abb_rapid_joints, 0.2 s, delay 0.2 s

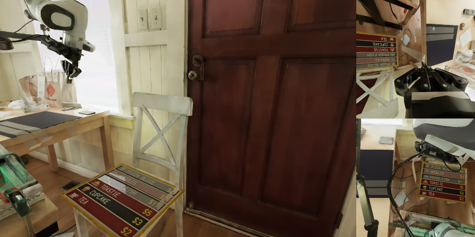R joints 12 -11 11 -147 34 136 -7, 382 238 254, -9 37 -92, -10 92 38, 2. Camera -20 -708 325, 77 57 -29, 59 -81 -1
MoveAbsJ [12.3,-10.7,11.2,-146.8,33.7,135.6,-6.9], vmax, fine, tool0;
g_MoveTo 1.6;

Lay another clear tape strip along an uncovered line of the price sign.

MoveAbsJ [12.9,-0.4,12.5,-147.6,36.9,148.0,-9.7], vmax, fine, tool0;
g_MoveTo 0.1;
